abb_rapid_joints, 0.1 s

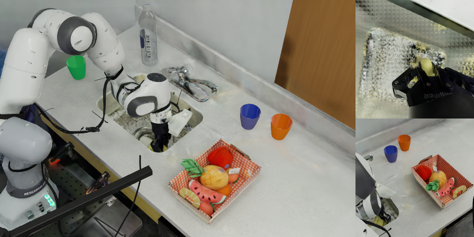R joints 16 41 -24 -129 17 160 -126, 473 -133 -105, -12 -18 -98, -95 -28 16, 35. Camera -265 -872 1288, 49 44 -75, 67 -74 0
MoveAbsJ [16.5,41.3,-24.0,-128.9,16.8,160.5,-125.7], vmax, fine, tool0;
g_MoveTo 34.6;

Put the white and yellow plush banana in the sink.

MoveAbsJ [15.1,42.6,-22.9,-127.6,17.2,161.0,-126.4], vmax, fine, tool0;
g_MoveTo 0.0;
